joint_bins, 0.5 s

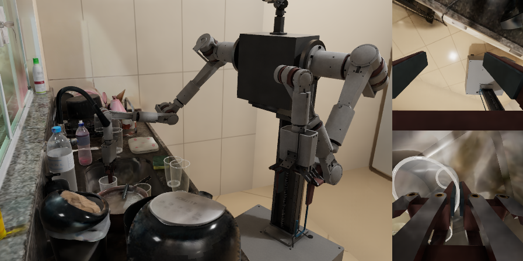R joints 128 -68 -87 -63 18 101 37, 582 -506 -41, 4 3 -100, -76 -64 -5, 5. L joints -128 -88 100 -113 -13 150 -19, 523 415 258, -1 3 -100, 1 -100 -3, 78. Torso joints 631. Base. Head -34 49. Camera 1233 818 730, -63 -70 -34, -74 67 0

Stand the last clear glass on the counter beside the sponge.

137 132 130 106 129 161 132 0 128 128 128 128 128 128 128 255 128 128 128 128 128 128
